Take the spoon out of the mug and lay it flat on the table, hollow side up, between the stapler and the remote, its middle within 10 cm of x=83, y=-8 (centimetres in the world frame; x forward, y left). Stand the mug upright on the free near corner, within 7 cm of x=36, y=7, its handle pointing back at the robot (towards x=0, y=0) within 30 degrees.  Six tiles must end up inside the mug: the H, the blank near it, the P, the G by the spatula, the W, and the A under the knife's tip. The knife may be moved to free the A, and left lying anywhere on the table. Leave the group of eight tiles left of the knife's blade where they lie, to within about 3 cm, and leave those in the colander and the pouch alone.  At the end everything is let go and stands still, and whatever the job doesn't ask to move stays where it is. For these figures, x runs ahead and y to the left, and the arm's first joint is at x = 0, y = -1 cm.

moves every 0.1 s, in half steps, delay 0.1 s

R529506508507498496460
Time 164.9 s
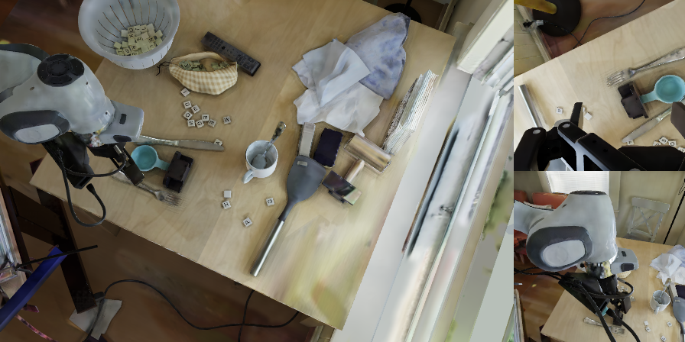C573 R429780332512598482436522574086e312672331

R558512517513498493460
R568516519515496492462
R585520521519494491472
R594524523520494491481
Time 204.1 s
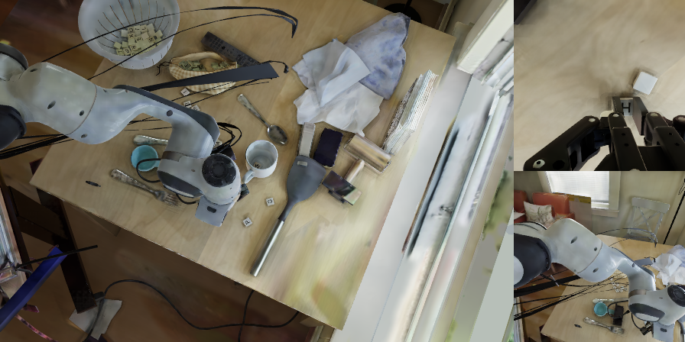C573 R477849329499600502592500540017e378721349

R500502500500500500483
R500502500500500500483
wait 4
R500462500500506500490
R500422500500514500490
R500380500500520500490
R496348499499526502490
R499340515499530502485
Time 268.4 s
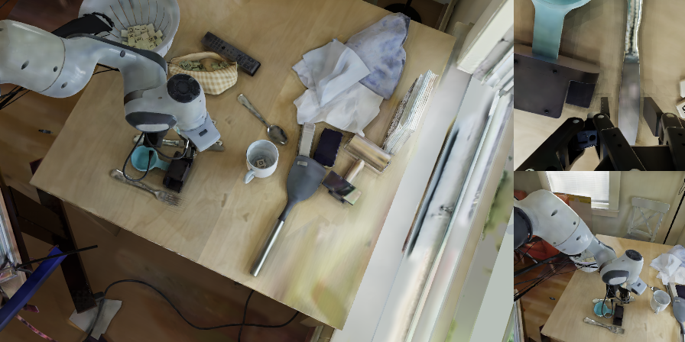C573 R455847370497600498508502600040e367707358

R493484506502506493500
R495482505502506493500
R493482506503506495500
R493482506503506495500
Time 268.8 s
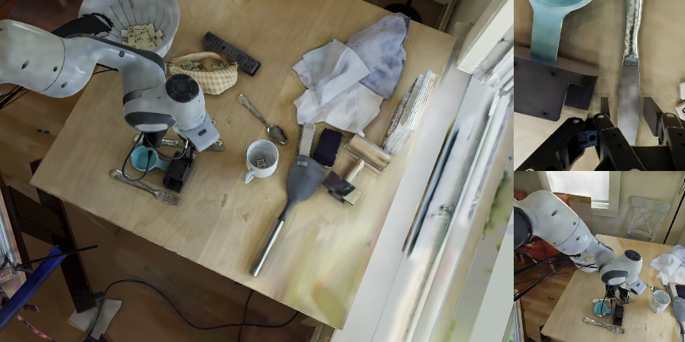C573 R455847371498600499509502600040e367707359

R493482504503506495500
R492482500
R491484498
R493488496
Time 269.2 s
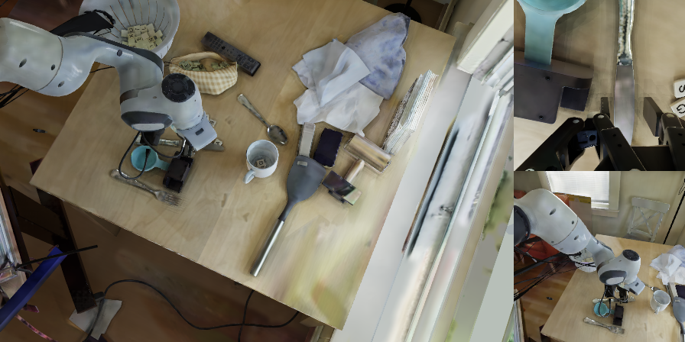C573 R455846371500600500511500599040e366706359

R497494497
hold
R502504500
R504506501
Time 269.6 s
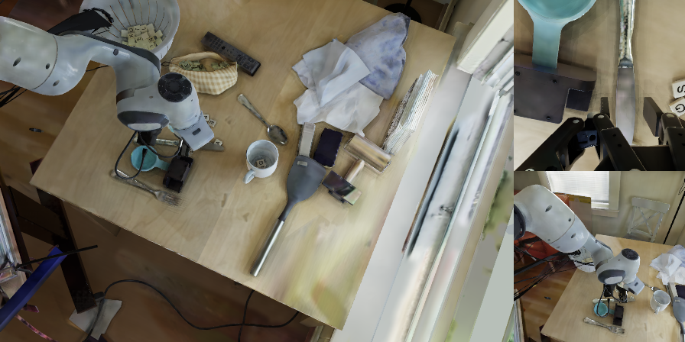C573 R454845371500600500512500599040e365704358

R504506501
R504504501
R504504501
R504504501
R504504501
R504504501
R504504501
R504504501
R504504501
R504504501
R504502501
R504502501
hold
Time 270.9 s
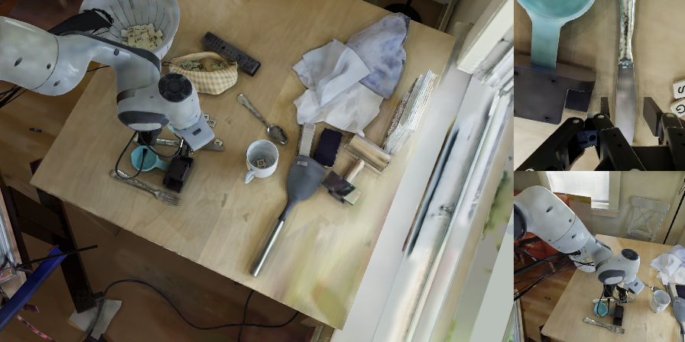C573 R454845371500600500512500599040e365705359

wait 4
R500504500
R500510502
R500512502
R503516503
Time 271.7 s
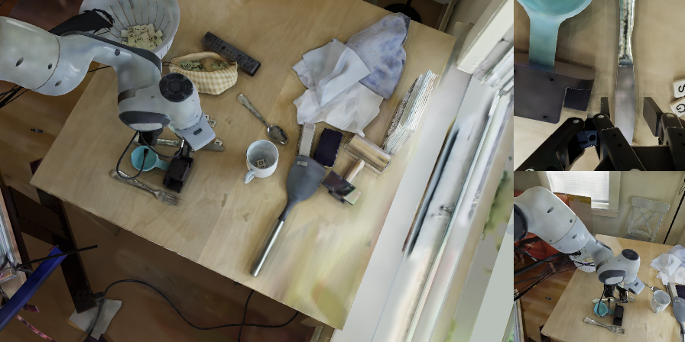C573 R455846371500600499511501599040e366706359

R503518503
R503516505
R503518505
R503518505
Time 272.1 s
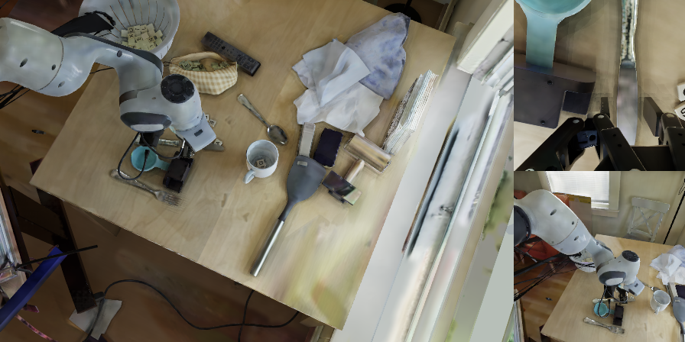C573 R455848371500600499511501599040e366707359

R501514506
R501516506
R501518506
R501516506
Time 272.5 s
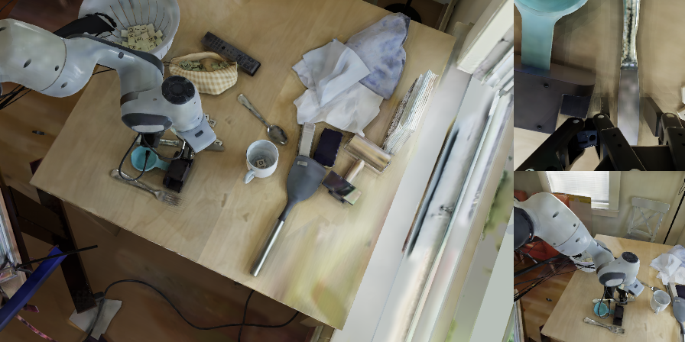C573 R455850371500600499512501599040e367708360

R500500500500500500500
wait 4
R500498500
R500498500500500500460
R500498500500500500460
R500498500500500500462
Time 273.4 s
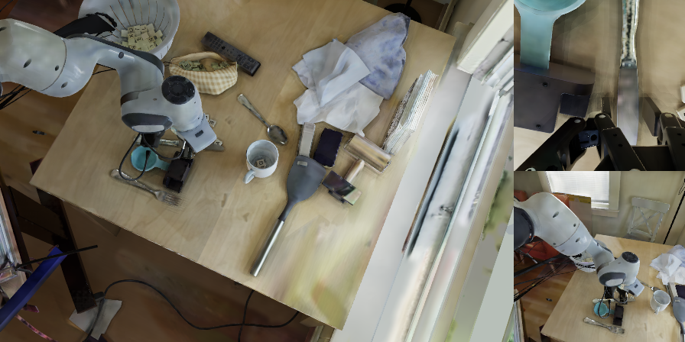C573 R455849371500600499512501599028e367708360

R498500499500500500472
R496500499500500500478
R496500499500500500478
R496500499500500500478
R496500499
R496500499
R496500499
R496500499
R496490499
R494480499
R480476509
R465474517
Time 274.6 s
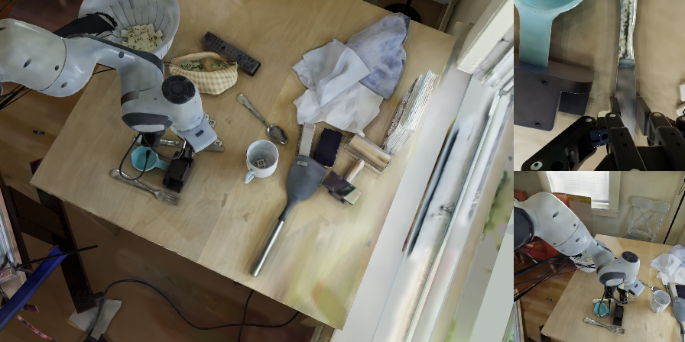C573 R455849371500600499511501599022e366707360

R453474526
R449476529
R453478528
R463478519
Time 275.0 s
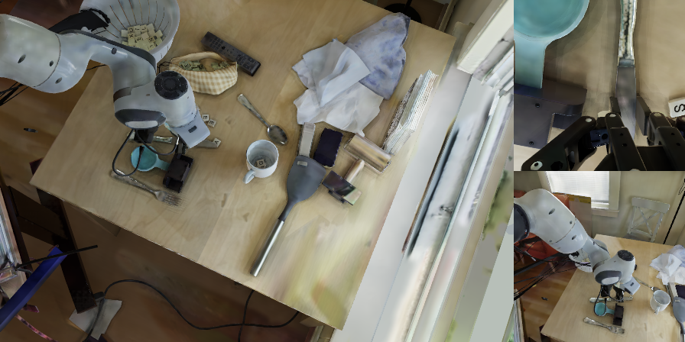C573 R449849375500600499511501599022e364705361

R471478515
R476478510
R478478511
R480478511
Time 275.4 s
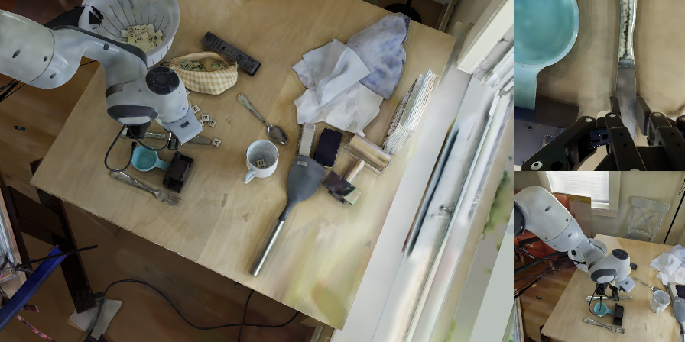C573 R445849376500600499511501599022e363703362

R480480513
R482480512
R486480510
R491480506
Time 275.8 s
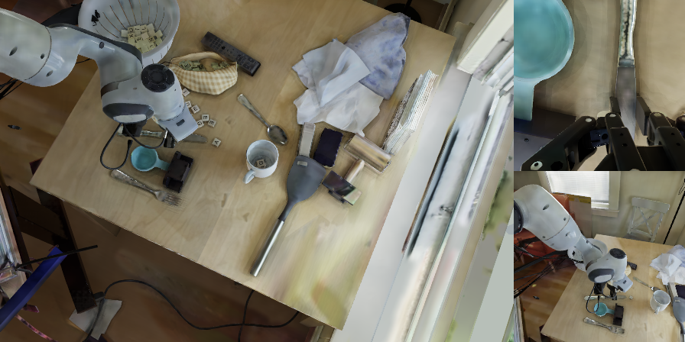C573 R443849378499600499511501599022e362702362

R495478503
R499478502
R499478502
R499480502
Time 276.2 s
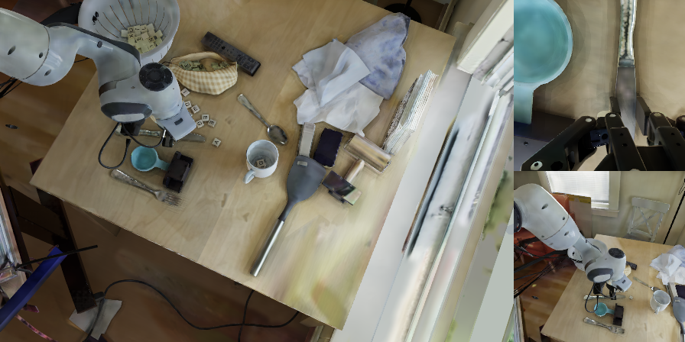C573 R443848378500600499511501599022e361701362

R498486500
R498494499
hold
R499504496
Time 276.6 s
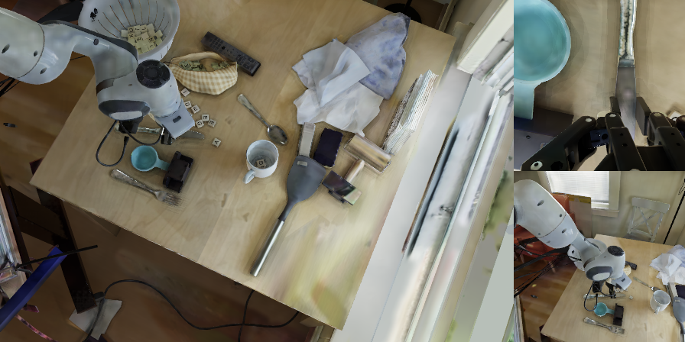C573 R442846379501600499512501599022e360700362

R501504498
R502504500
R504502499
R502504500
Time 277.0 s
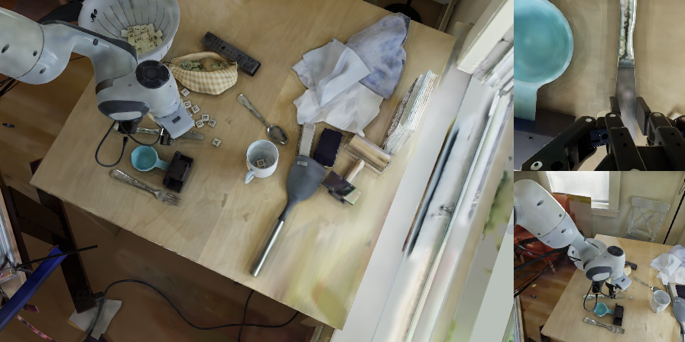C573 R442846378500600499512501599022e360700362

R502504500
R502504501
R502504501
R502504501
R502504501
R502504501
R502504501
R502502501
R504502501
R504500501
R504500501
hold
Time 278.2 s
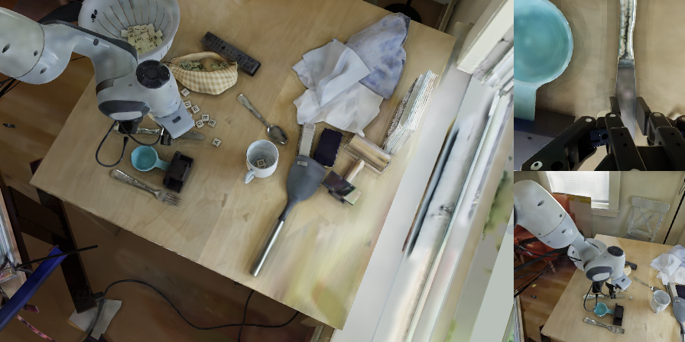C573 R442846378501600499511501599022e360700362

hold
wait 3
R498506499
R498510499
R498516499
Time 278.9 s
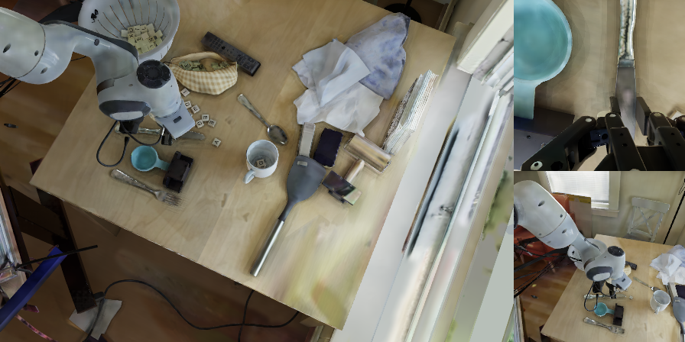C573 R442847378500600499511501599022e360701362

R500518500
R500514502500500500514
R502510501502500500512
R503504503502500500512
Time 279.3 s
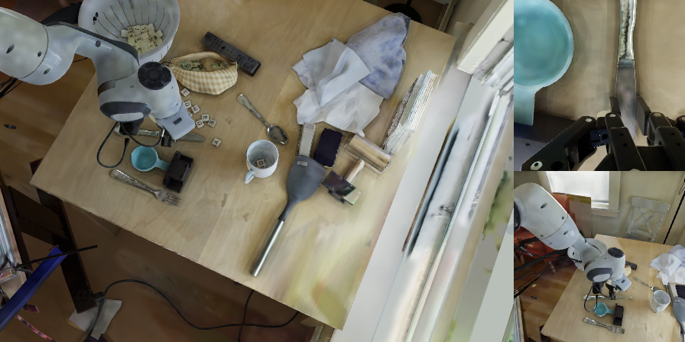C573 R442849378500600498511502599027e361702362

R503502503502500500506
R503502503
hold
hold
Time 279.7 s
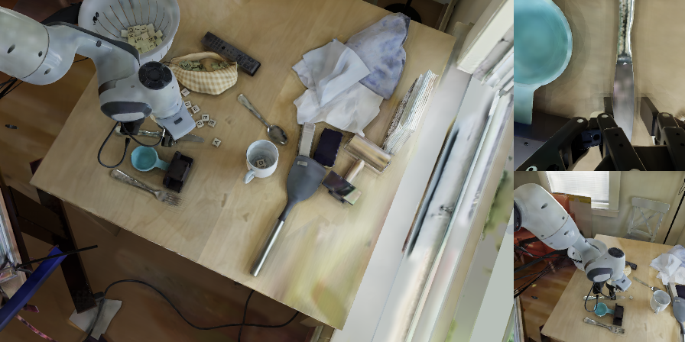C573 R442849378500600498511502599033e361702362

hold
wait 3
R508480500502512500508
R518458498502522500508
R543450492502534500507
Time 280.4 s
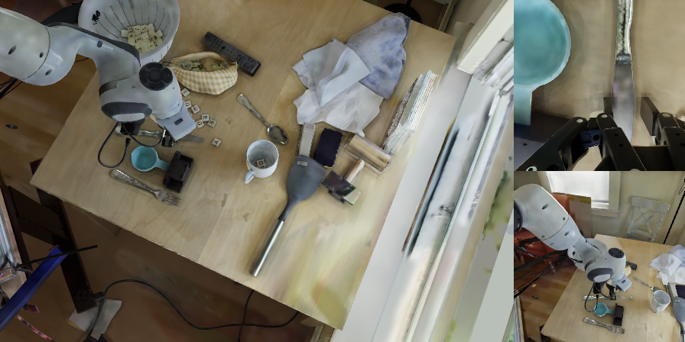C573 R444848378500600499515501599041e361702362

R562446485500540502500
R552456485500532502500
R562466485500532502500
R570480483499534502500
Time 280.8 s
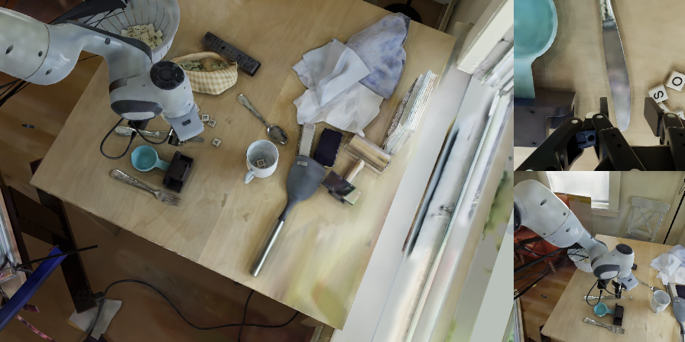C573 R454841376501600500533500594041e363703361

R566490484499530504500
R569502486499528502500
R565510487499526502500
R559514488499522502500
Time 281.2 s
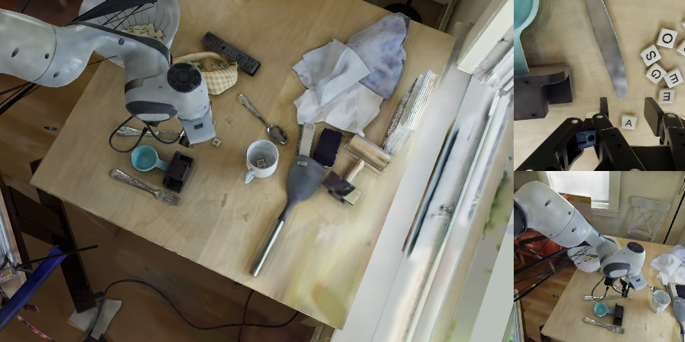C573 R462840374500600501545499589041e365707361

R551514490497520503500
R540510495497514503500
R530514497499510502500
R520516499499506502500
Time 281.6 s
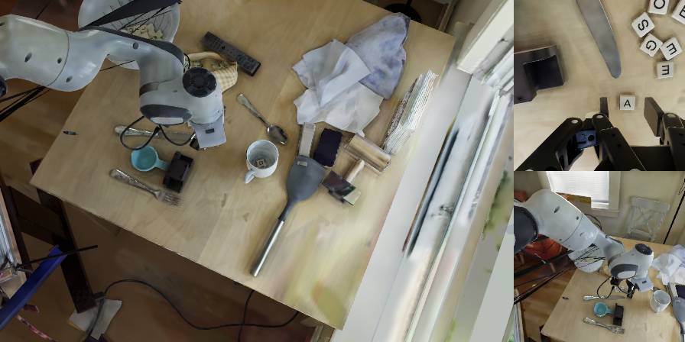C573 R468841373500600500551500586041e369712361

R516518498
R512518497
R510518498
R510518498
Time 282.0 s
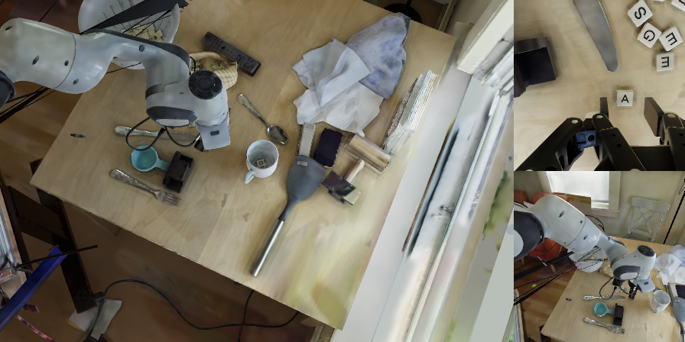C573 R471844372500600500552500585041e371715361

R508514498
R504508501
R502502501
hold
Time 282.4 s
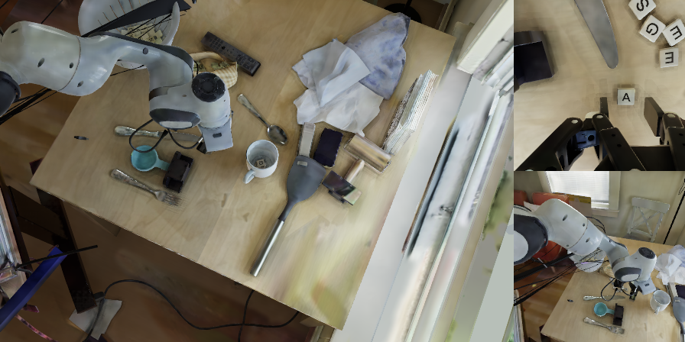C573 R472846372500600500552500585041e372717361

R499498502
R497498503
hold
hold
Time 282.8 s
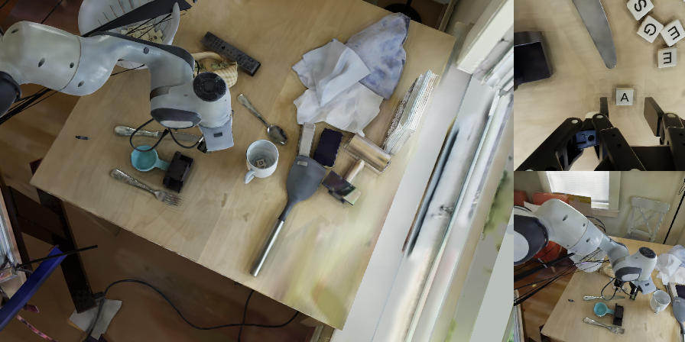C573 R472846372499600500552500585041e372717361

hold
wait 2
R500506500
R499510502
R499512504
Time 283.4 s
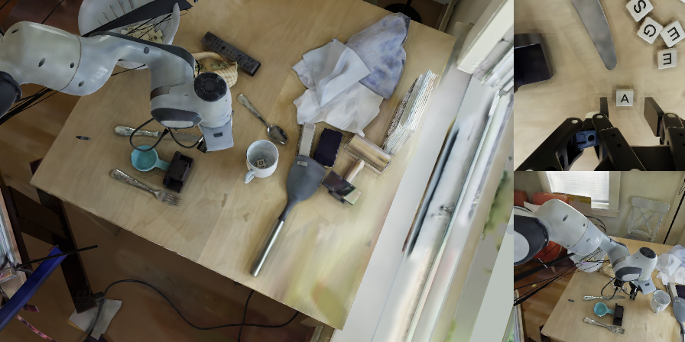C573 R471846372499600500553501585041e372718362

R497516505500498498500
R499516506
R499514506500496498500
R503516505
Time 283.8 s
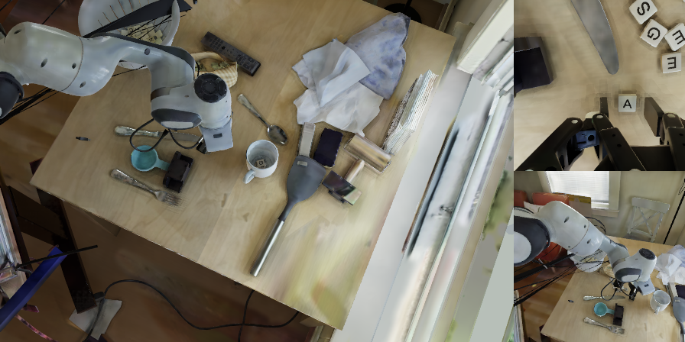C573 R470849372498600500553501585041e373719362

R505518505
R505514505
R505516505
R505522505
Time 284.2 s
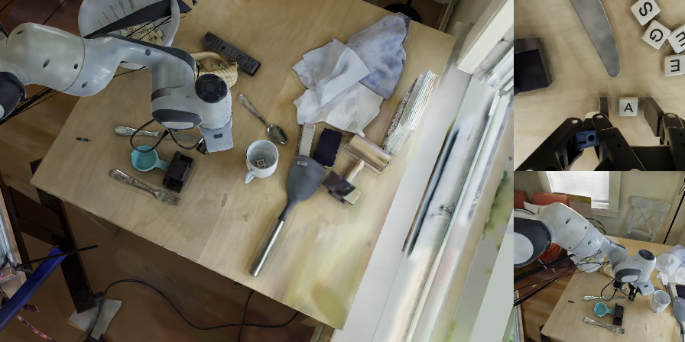C573 R470850373498600499553502585041e373719362

R505522505
R503528505
R503534505
R500500500500500500500
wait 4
R500498500
R500498500500500500460
R500498500500500500460
R500498500500500500460
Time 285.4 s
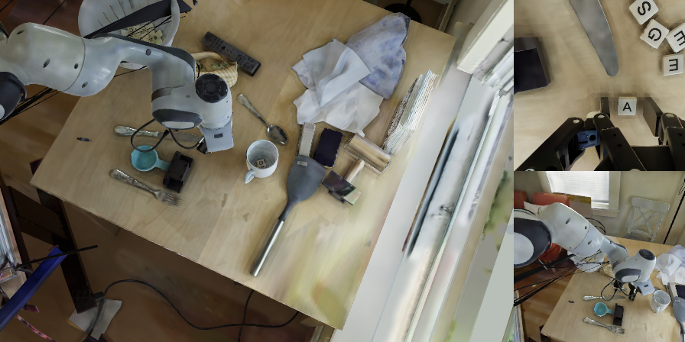C573 R471849373498600500553502585030e373720362

R498500499500500500470
R497502497500500500479
R498502499500500500483
R498502499500500500483
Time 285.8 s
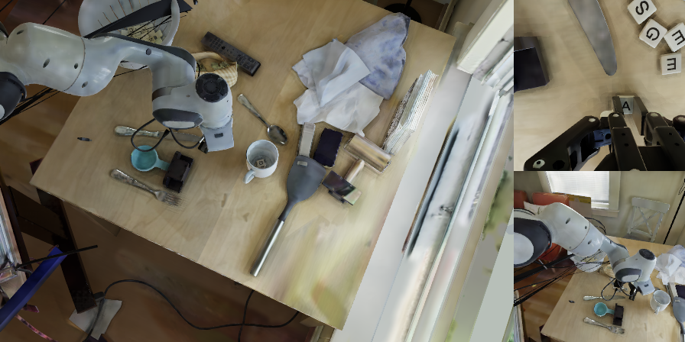C573 R471849373498600500552501585017e373718362

R498502499500500500483
R498502499
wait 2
R498502499
R498460499500488500490
R498420499500476500490
R498376499500462500490
R496340499500454500490
R502330493500450500490
R508336484500448500490
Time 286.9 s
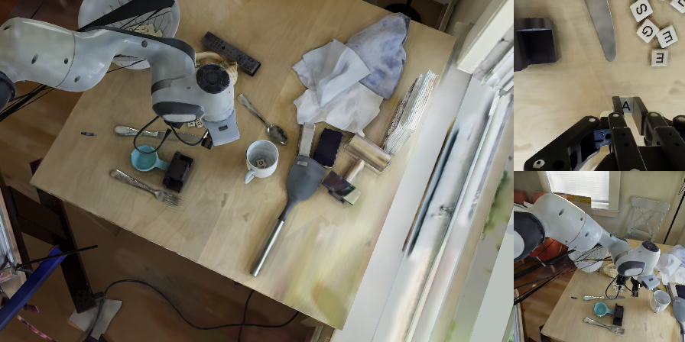C573 R473834373498600499536501593017e370713360

R531384468500450500490
R553430456500454500490
R571468452500458500490
R585492453498460500490
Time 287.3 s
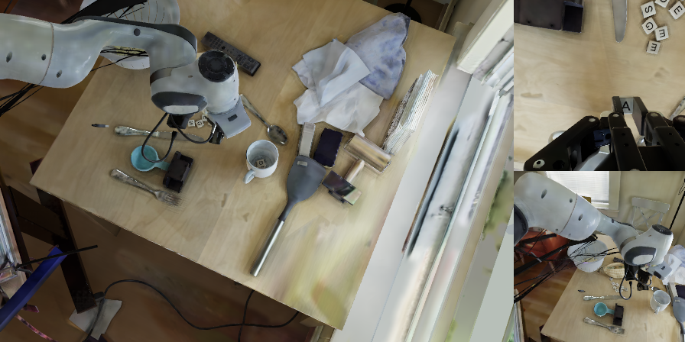C573 R478819368499600500516500599017e369709356

R594506457498462500490
R596510463498466499490
R584510474498472499490
R575506478498476499490
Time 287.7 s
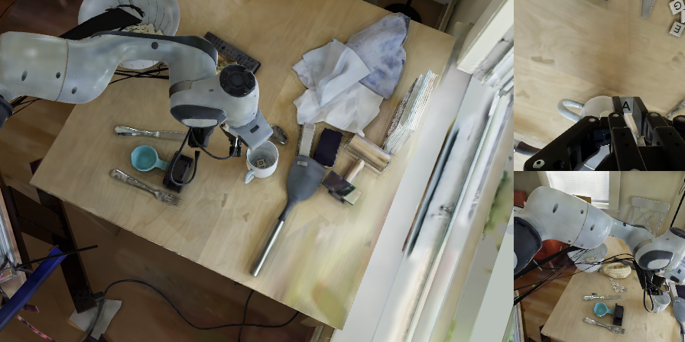C573 R488820361498600500502500600017e375717352

R566500484498478499490
R559496488498480499490
R553496487499482496490
R547496489499484496490
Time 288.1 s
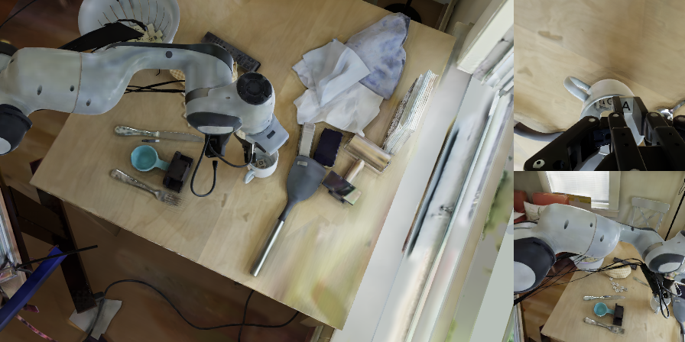C573 R494821358498600499495500600017e379726349

R541496490499486496490
R537494491498486499490
R535494492498486499490
R535494492497486497490
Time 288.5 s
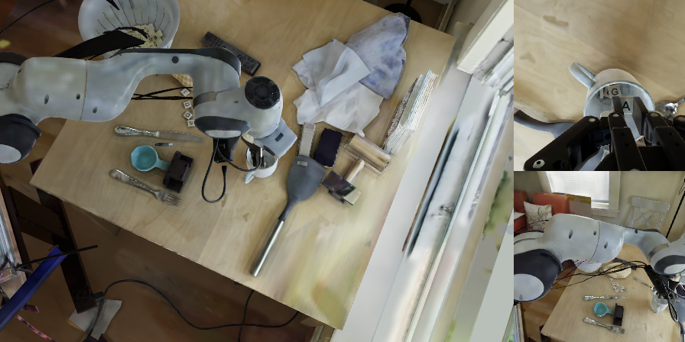C573 R498821357497600499490500600017e382732348

R531496493497488497490
R525494494497490497490
R518494496500492498490
R514492499500494498490
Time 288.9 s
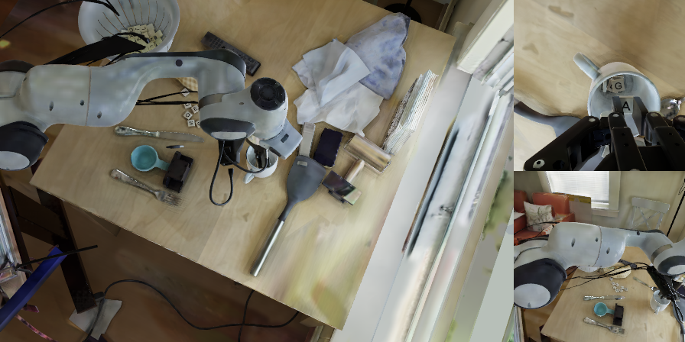C573 R500822356498600499488501599017e383737346

R512490499500494498490
R510490500500494498490
R508492500
R506496499
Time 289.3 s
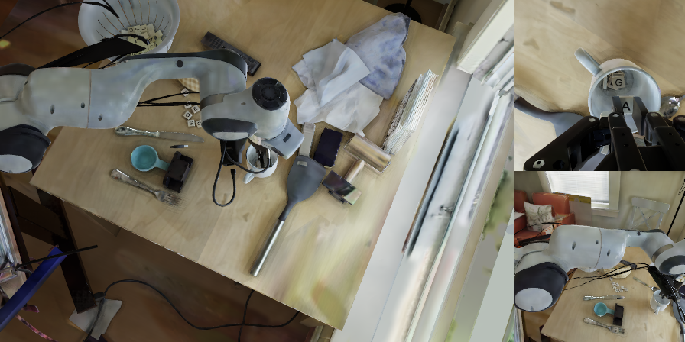C573 R501821356499600499486501599017e384739346

hold
hold
hold
hold
